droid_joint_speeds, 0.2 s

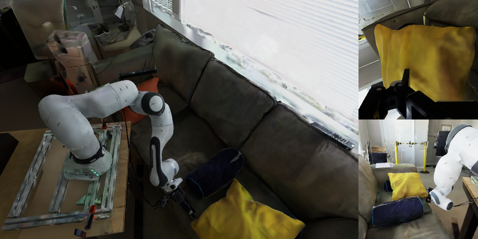R joints 40 96 -31 -105 -105 134 139, 466 -243 284, 61 -75 -24, 12 39 -91, 81. Camera 363 -429 1353, 6 62 -78, 99 -10 0

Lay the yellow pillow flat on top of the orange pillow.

[-0.19, -0.01, 0.15, 0.05, -0.25, -0.37, -0.01, 0.08]
